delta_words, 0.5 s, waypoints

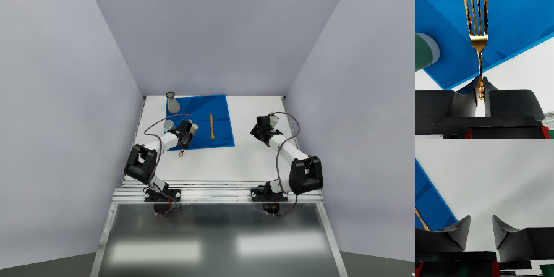R 306 857 532, 20 72 67, 84 22 -49, 46. L -147 916 483, 9 90 43, 89 12 -45, 8. Camera 972, 0 86 50, 100 0 0

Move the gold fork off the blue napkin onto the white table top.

R left 196 down 17 away 57 tipnear 13 ccw 17 tipright 9 close 10 L left 31 up 9 near 120 tipaway 16 cw 37 close 8
